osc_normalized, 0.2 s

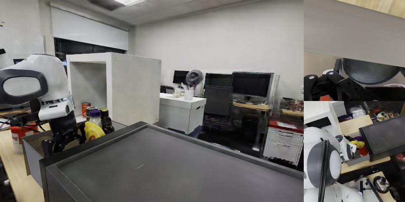R 363 -124 37, 11 -13 -99, 97 22 8, 88. Camera 136 -599 350, 81 55 -21, 57 -82 4

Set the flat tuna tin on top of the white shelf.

[-0.007, 0.017, -0.013, 0.051, 0.012, -0.005, -0.99]
